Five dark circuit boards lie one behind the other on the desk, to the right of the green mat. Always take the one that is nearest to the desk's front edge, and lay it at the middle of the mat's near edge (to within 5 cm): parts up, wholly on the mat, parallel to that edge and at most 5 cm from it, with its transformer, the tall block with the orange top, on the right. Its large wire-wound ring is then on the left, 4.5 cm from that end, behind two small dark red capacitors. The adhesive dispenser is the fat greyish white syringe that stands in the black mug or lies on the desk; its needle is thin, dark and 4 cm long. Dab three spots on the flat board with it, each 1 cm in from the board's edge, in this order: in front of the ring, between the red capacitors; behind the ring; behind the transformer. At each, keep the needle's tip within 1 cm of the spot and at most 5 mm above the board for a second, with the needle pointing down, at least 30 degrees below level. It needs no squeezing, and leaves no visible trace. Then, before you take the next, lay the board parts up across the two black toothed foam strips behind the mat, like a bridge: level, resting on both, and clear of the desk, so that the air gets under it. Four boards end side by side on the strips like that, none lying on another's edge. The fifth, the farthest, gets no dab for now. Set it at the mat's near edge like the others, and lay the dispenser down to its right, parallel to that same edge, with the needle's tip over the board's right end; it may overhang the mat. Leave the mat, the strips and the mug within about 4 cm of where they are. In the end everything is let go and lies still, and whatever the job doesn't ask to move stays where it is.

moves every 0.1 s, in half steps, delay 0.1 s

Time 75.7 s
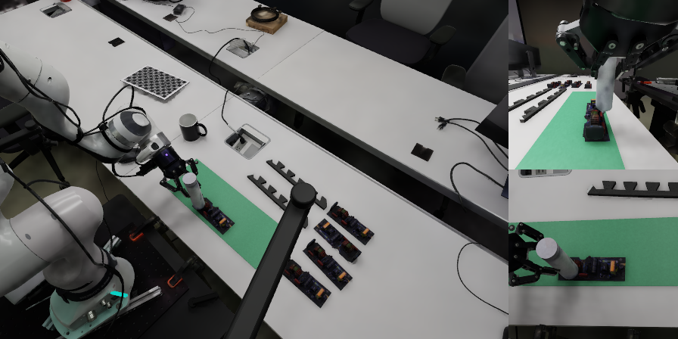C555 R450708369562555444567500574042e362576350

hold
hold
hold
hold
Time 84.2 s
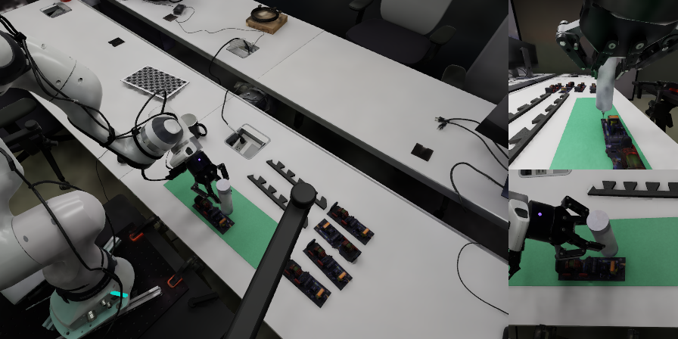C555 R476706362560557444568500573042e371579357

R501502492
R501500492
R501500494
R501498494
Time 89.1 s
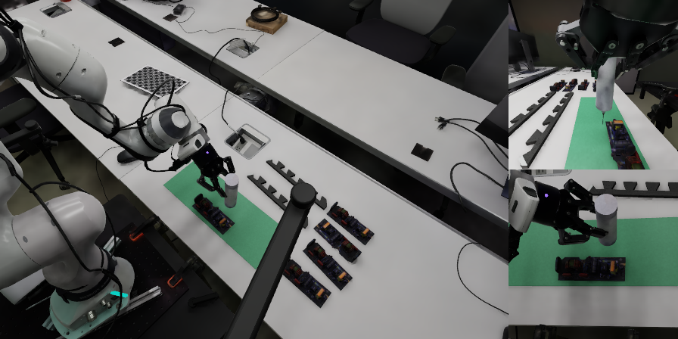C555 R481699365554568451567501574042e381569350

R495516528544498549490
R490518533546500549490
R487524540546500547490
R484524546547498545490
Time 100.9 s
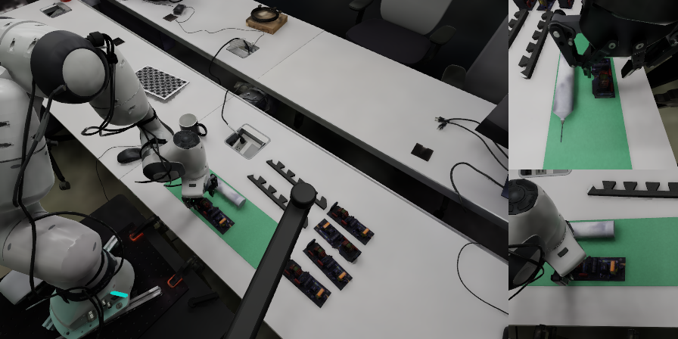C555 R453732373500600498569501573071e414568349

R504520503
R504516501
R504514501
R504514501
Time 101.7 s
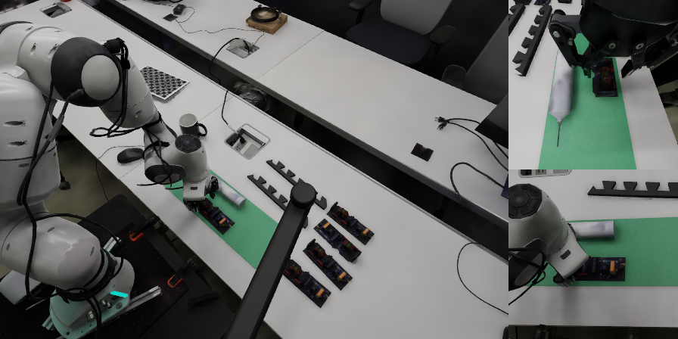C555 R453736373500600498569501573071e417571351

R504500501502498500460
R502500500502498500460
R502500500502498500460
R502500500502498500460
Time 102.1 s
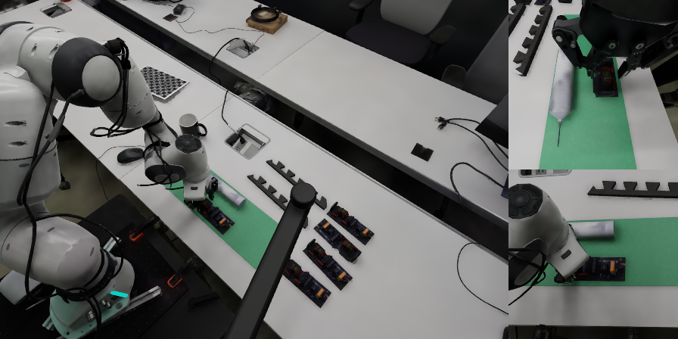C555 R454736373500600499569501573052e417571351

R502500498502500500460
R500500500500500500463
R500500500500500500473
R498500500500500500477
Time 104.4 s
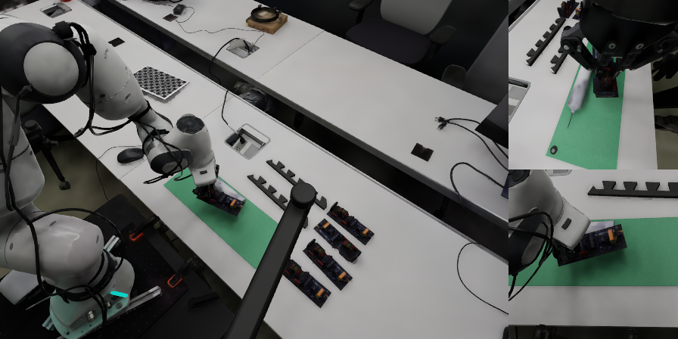C555 R460721378503600500543498590023e410562342

R561486534497448506490
R570494537497448506490
R572500540495448505490
R574506542495446503490
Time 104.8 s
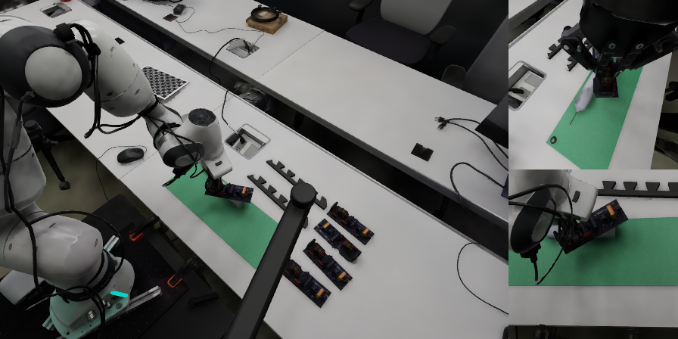C555 R468718384502600502519498598023e413562341

R575508544493446503490
R575508546493446503490
R577508547493446503490
R577506545495446503490
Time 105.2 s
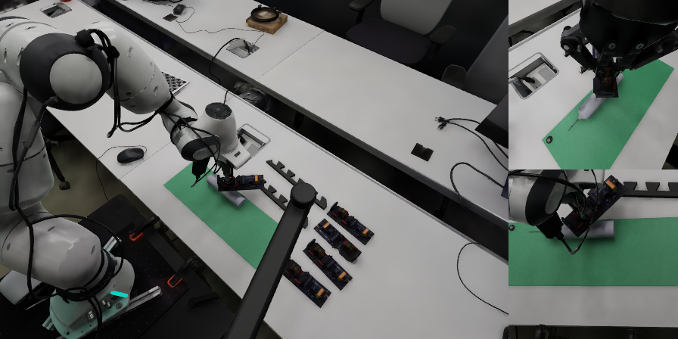C555 R478719391502600502492498600023e419566344

R578506543493446503490
R578506541493446503490
R578506541493446503490
R580506543493446503490
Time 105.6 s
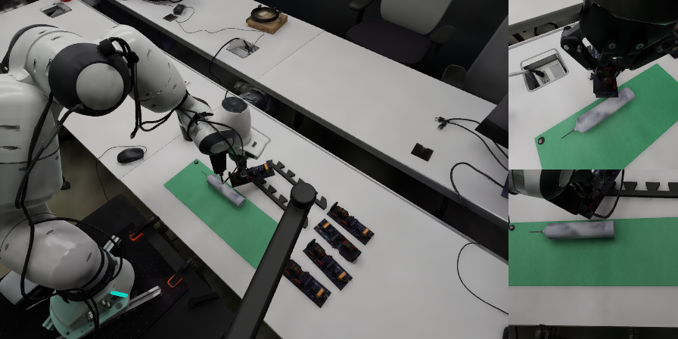C555 R488720398502600503466498594023e425571347

R582504543493446503490
R576512538493450503490
R571520533494454501490
R555536522494464501490
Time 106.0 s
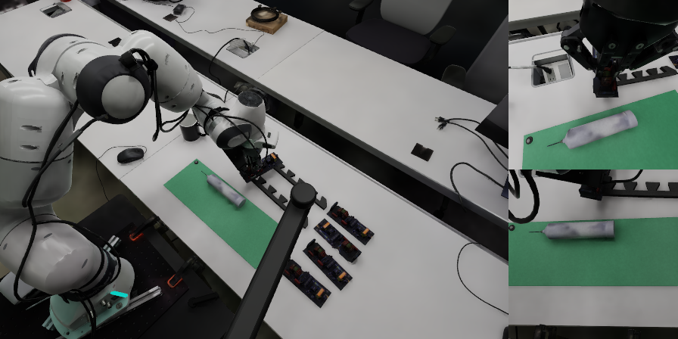C555 R498721405501600503443498582023e431577349

R541546511492474501490
R528538503491484502490
R520534500492490501490
R517528497494494501490
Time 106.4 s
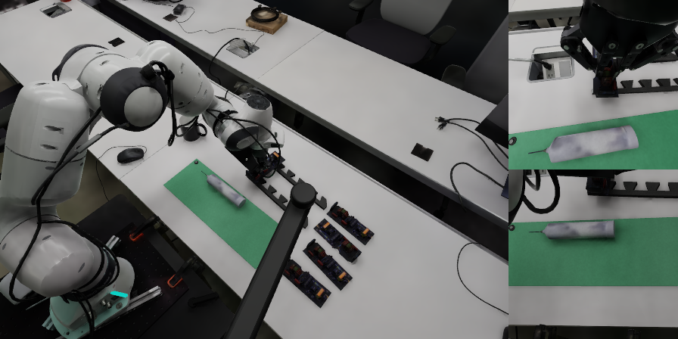C555 R502727408501600503433498574023e436583352

R515522495494496501490
R516514493494496499490
R516512493
R515510495
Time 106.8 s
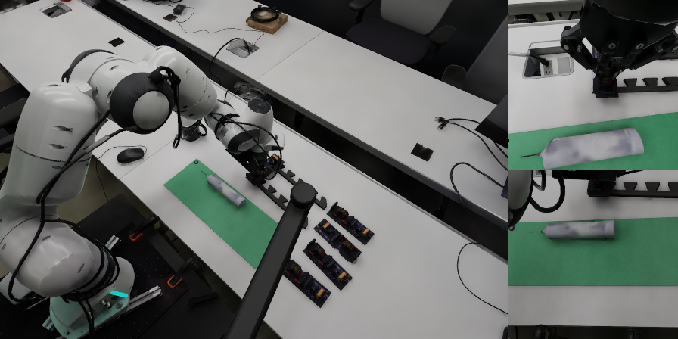C555 R502731408500600502432498574023e437586353

R515512495
R517512495
R518512493
R520510493
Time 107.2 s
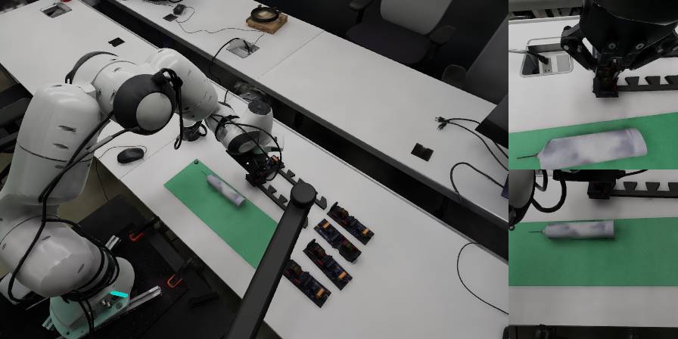C555 R502734408499600501432498574023e438587354

R520506493
R520502493
R518502493
R518502493
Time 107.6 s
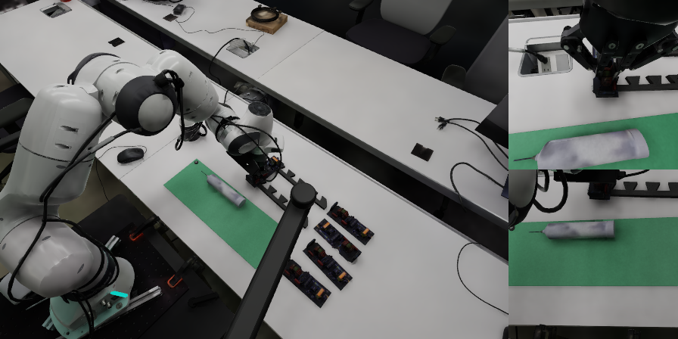C555 R502734409499600501432499573023e438588354

R515502495
R511502494
R507502495
R503502496
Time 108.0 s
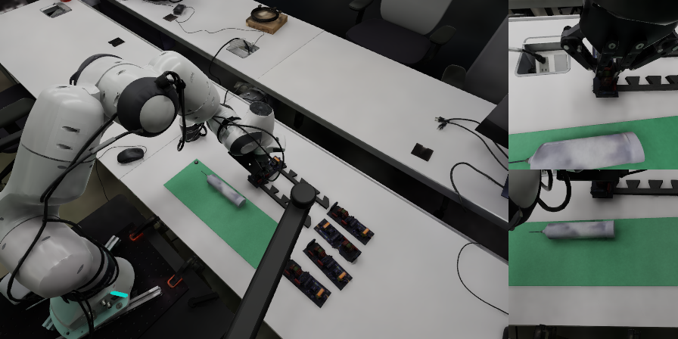C555 R504735408501600501431500572023e439589354

hold
hold
hold
R498500498500502502532
R498500498500502502532
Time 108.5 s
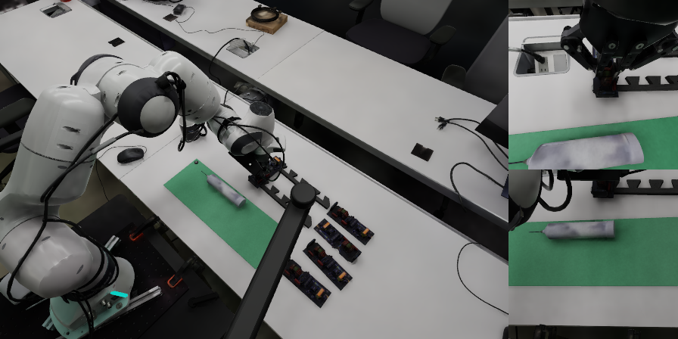C555 R504735408501600501431500572023e439589354

R498500498500502502532
R498500500500502502523
R496498501500500502514
R496496501500500502505
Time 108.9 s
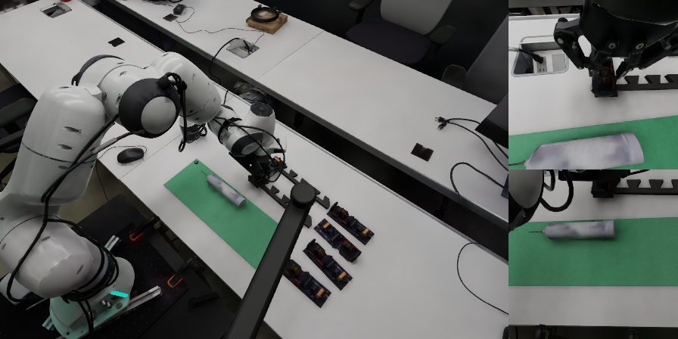C555 R505735408501600500432500573053e439589354

R496496501
R496496501
R496496501
R496496499
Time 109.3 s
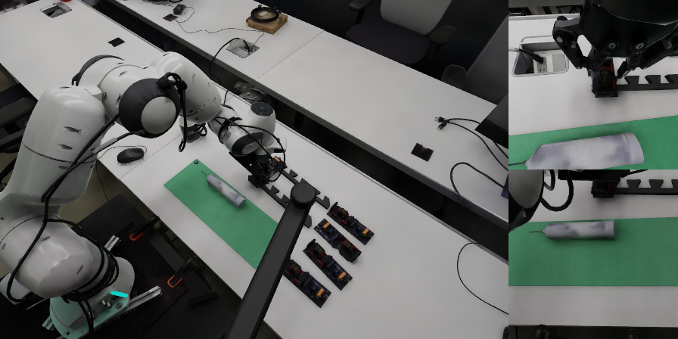C555 R505735408500600500432500573056e439589354

R496498499
R496498499
R496498499
R496472499
R498448498
R501426484500508498515
R506410467500514498515
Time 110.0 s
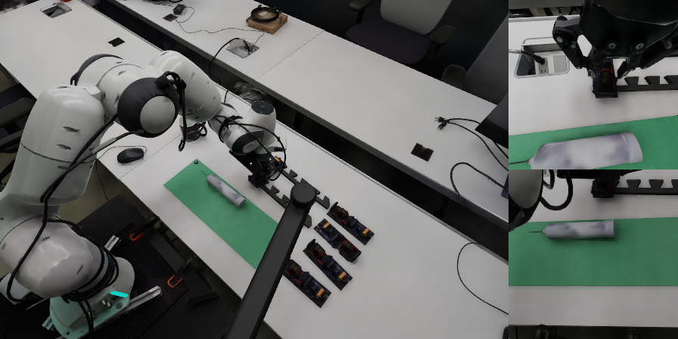C555 R505733408500600500432500573057e439588353

R510422435499526496511
R508442410499534494500
R500466421499528496500
R499482418499532494500
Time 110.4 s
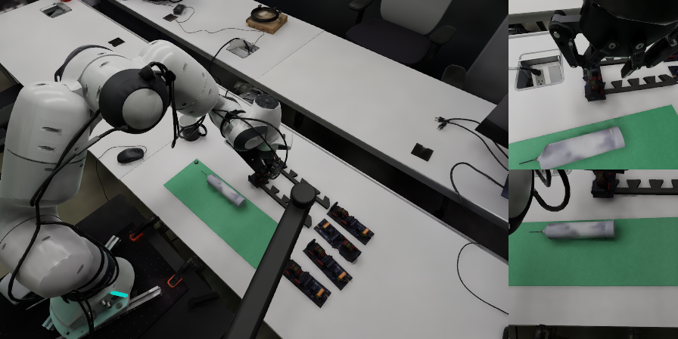C555 R509723401502600500441501581070e437581349

R505490418501536492500
R507492430501532492500
R510492423504536491500
R515490419504540489500
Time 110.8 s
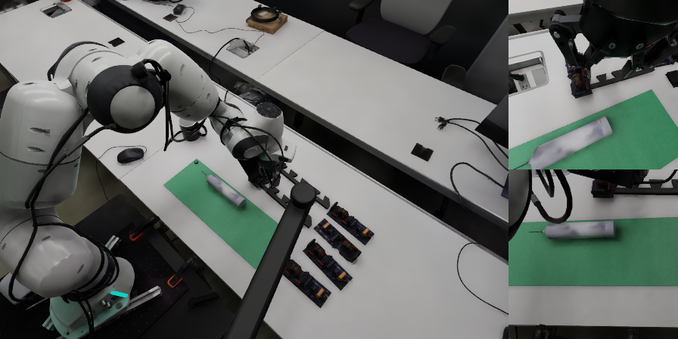C555 R511722390503600498455503589070e436578347

R512490425504536489500
R513488419504538489500
R513488417504540489500
R511486429504534491500
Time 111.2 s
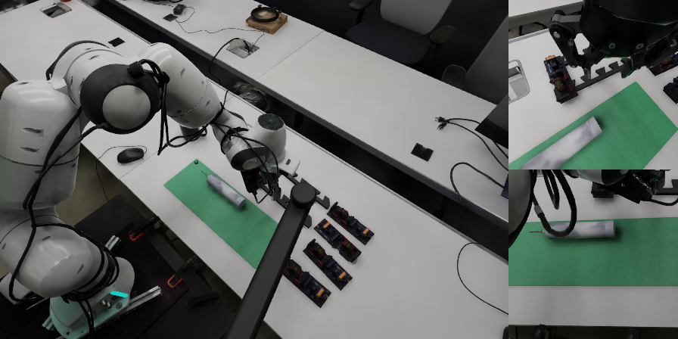C555 R515723379506600497473505596070e436576345

R514486423504536491500
R517486420504538491500
R513488429504534491500
R514490423504536489500
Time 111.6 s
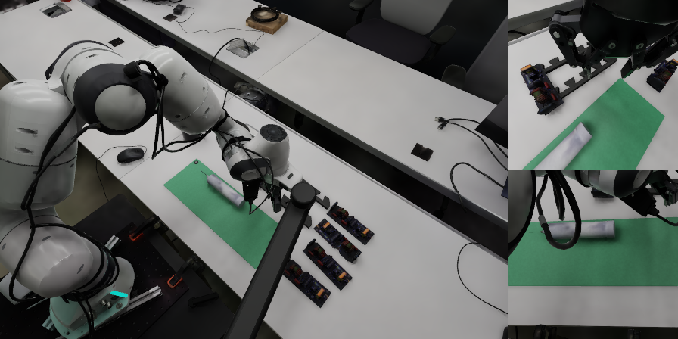C555 R518722367508600495491506599070e437575344

R517490420504538489500
R513490429504534491500
R516488422504536491500
R521488418504538489500
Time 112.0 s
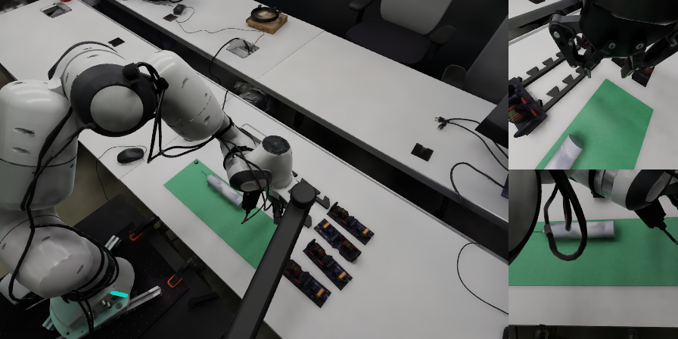C555 R521723356510599493509506599070e438575342

R518488424504536489500
R519488418502538488500
R520490414502540488500
R517490428502534488500
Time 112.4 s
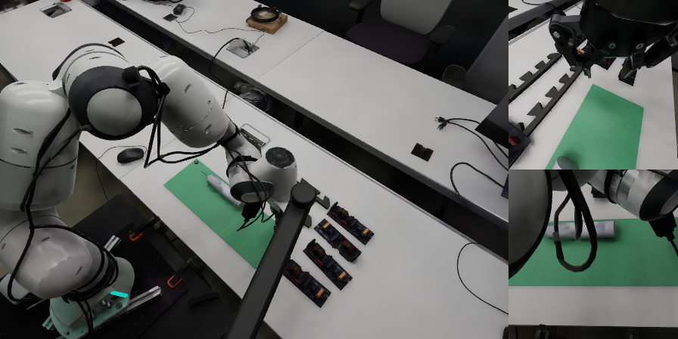C555 R525722345511599491528506596070e439575341

R520492422502536488500
R523494419502538488500
R522496427502532490500
R521498429500530490500
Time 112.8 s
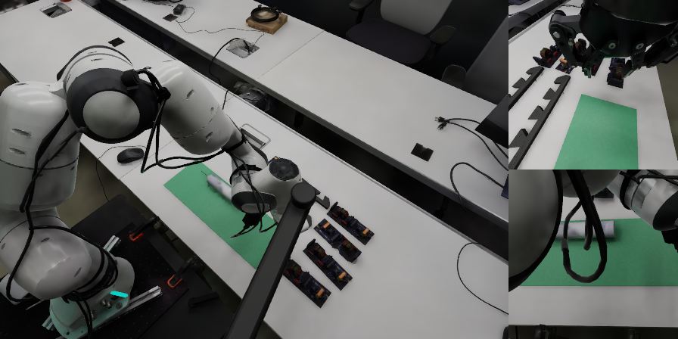C555 R528721334512599489545504589070e441574339

R520502437500528490500
R519504442500526490500
R516506448500522490500
R514504456498518489500
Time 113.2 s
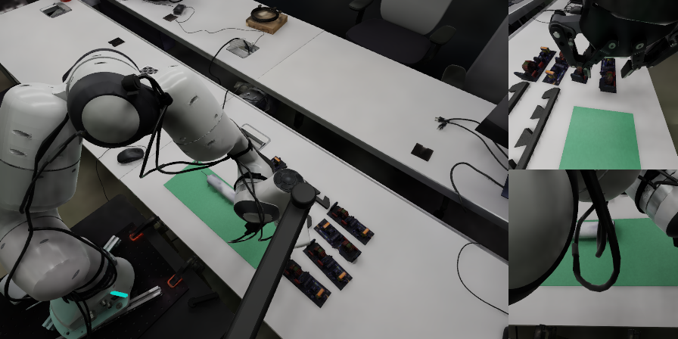C555 R530721325512599488557503582070e442575337

R513504462498514491500
R512504468498512491500
R514506470499510492500
R514506470499510492500
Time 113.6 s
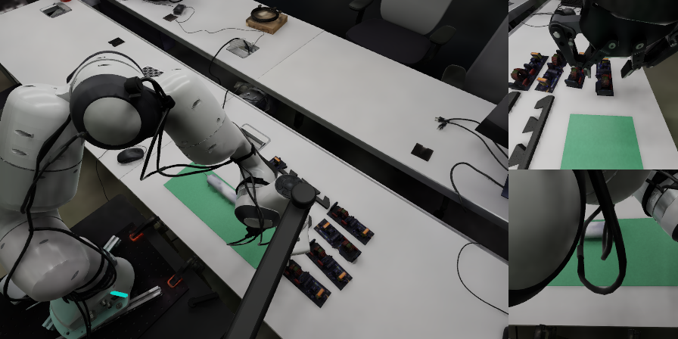C555 R531721321513598487563502578070e443575337

R514506468499510492500
R515506472498510491500
R514506480497508493500
R513504486497504493500
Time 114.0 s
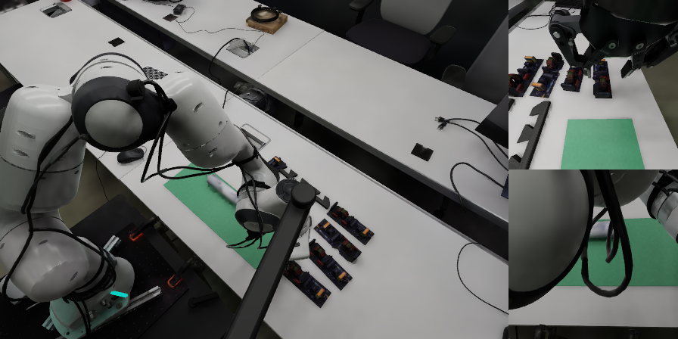C555 R531721318513598487566502575070e444576336

R512504488499502494500
R512502490499502494500
R514502490499500494500
R510502492499500494500
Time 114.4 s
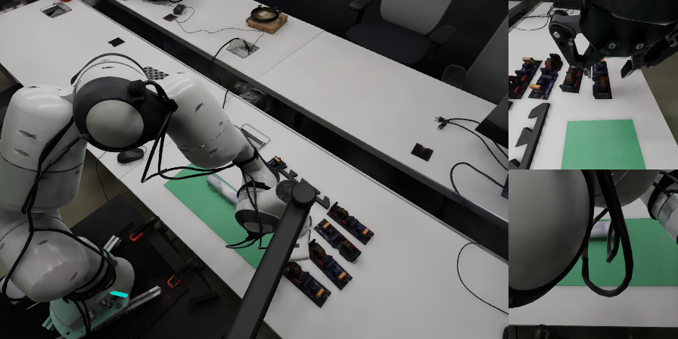C555 R532722318513598486568501574070e445576337

R507502493
R503502496
hold
hold
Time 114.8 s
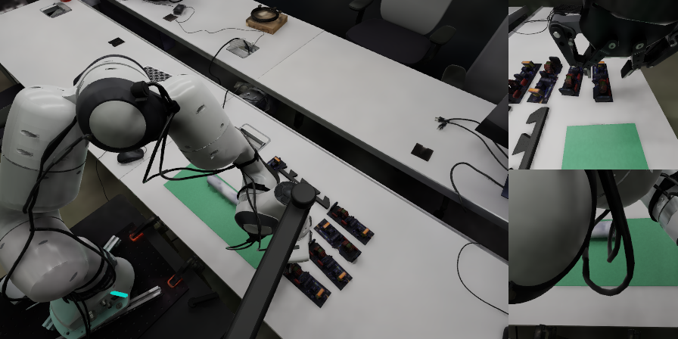C555 R533722316516598485568500573070e445577337

R497500504
R497500504
hold
hold
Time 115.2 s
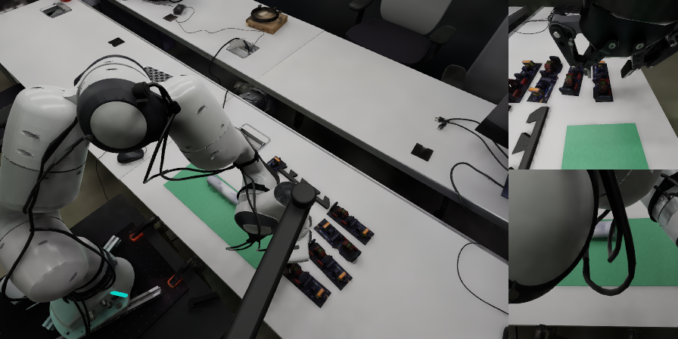C555 R533722316516598486568500574070e445577337

hold
hold
R502520498
R505540495
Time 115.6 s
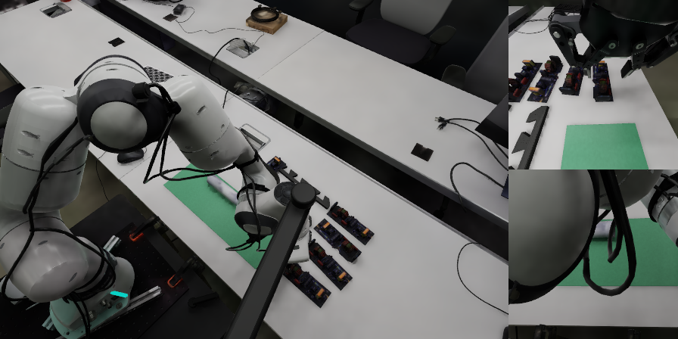C555 R533722317516598486567500574070e446577337

R507544493
R512550490
R514548490
R516546493
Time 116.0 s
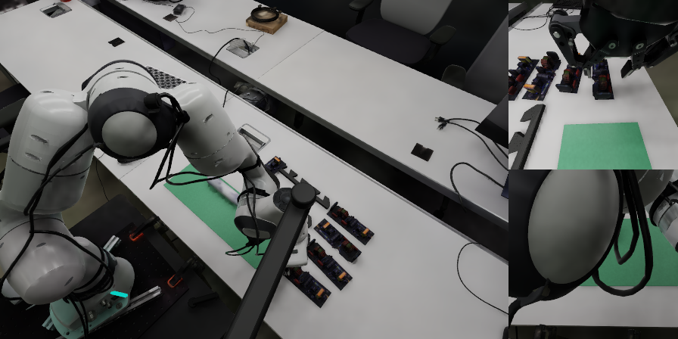C555 R533727316516598487567499574070e449579335

R515536495
R513532496
R513528498
R513526498
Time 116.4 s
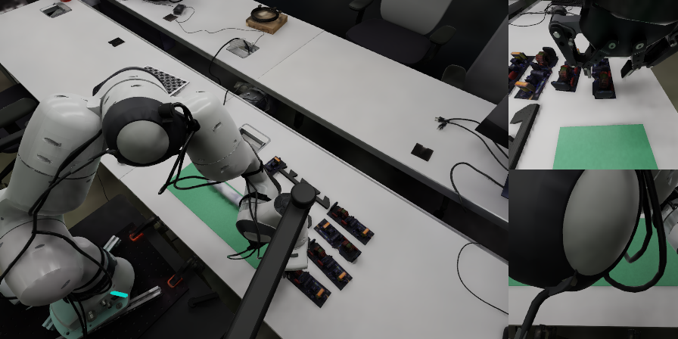C555 R533732315516598487568499574070e452583335

R513526496
R511526496
R511528496
R509522496
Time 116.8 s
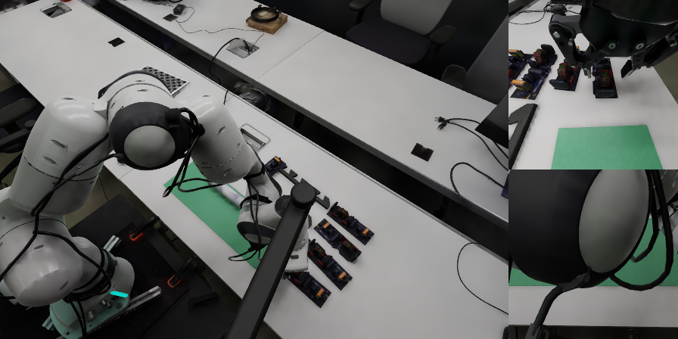C555 R534734315516598487568499574070e453584335

R509518498
R508512499
R508510499
R506508499498500500460
